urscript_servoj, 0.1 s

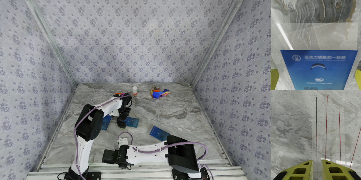R joints 81 116 79 -47 20 71, 116 73 19, 35 4 -93, 16 -99 2, 9. L joints -31 125 94 -58 9 -106, 347 71 15, -7 -14 -99, 97 -25 -3, 92. Camera -76 25 811, 68 -3 -73, -3 -100 1
servoj([1.4203, 2.0226, 1.3766, -0.8224, 0.3536, 1.2351]) # right
rq_move(229) # right
servoj([-0.5483, 2.1796, 1.6489, -1.0182, 0.1642, -1.8425]) # left
rq_move(2) # left

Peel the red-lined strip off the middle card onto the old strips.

servoj([1.4184, 2.0120, 1.3895, -0.8380, 0.3589, 1.2325]) # right
rq_move(255) # right
servoj([-0.5479, 2.1700, 1.6455, -1.0095, 0.1639, -1.8452]) # left
rq_move(0) # left
